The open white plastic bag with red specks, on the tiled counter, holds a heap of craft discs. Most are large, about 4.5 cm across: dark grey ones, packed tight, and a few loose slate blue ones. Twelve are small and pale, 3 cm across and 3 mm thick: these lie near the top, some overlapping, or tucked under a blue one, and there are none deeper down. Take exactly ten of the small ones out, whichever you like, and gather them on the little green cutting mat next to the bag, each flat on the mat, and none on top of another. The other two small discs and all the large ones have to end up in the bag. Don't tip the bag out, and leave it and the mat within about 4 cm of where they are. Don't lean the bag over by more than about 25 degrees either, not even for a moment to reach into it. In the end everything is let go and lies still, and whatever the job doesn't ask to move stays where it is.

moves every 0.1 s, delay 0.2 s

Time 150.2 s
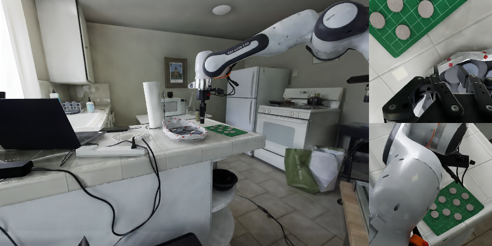C512 R525548454498600500487500401038e626462389

R482506480499501497500
R486508485499501498500
R489510488
R491510489500501498500
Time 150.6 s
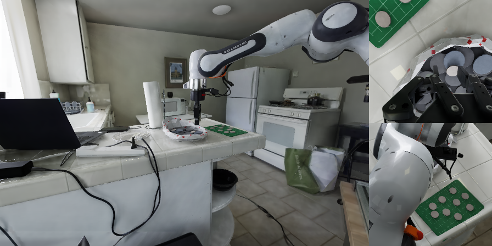C512 R518549448498600500485500401038e623463388

R491508490
R493505492
R494505495
R496506497
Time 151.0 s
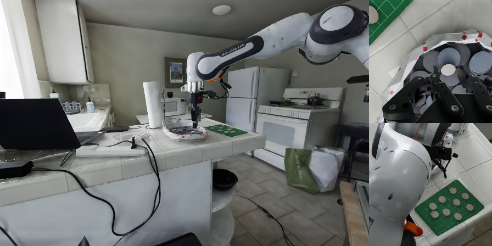C512 R516552445499600499483499401038e621465389

R497508498
R497510498
R497509498
R498506498
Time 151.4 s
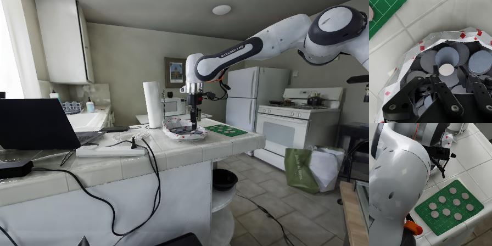C512 R515554444499600499483499401038e621466389

R499503498
R499501498
R499500498
hold
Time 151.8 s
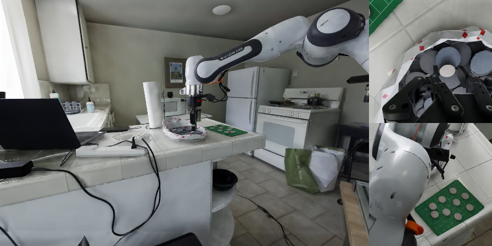C512 R515555444499600499483498401038e620466389

hold
R501498500
R502497501
R503497501
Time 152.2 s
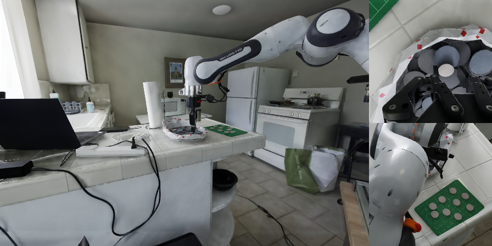C512 R514556444500600500484500401038e619467388

R503497500
R503498499
R502499498
R502499498
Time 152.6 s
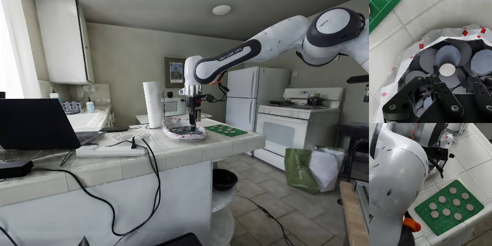C512 R514555445500600500484500401038e619466388

R502500498
R502501498
R502501497
R502501497
R502501498
R502500498
R502500498
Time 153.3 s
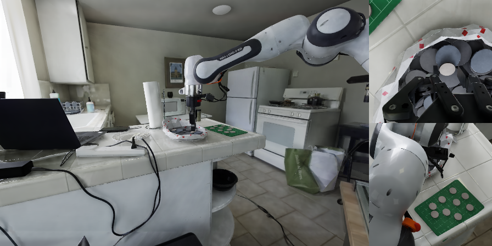C512 R514555444500600500484500401038e619466388

R502499499
R501499499
hold
hold
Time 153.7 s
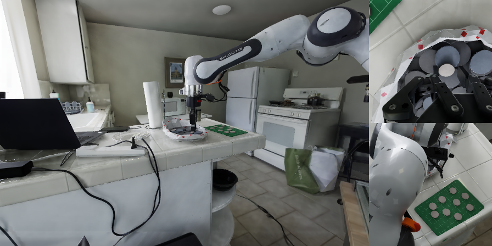C512 R514555444500600501484501401038e619466388

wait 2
R500507500
R499512501
R498513501
R496513502
R494510503500501501480
R493509503500501501480
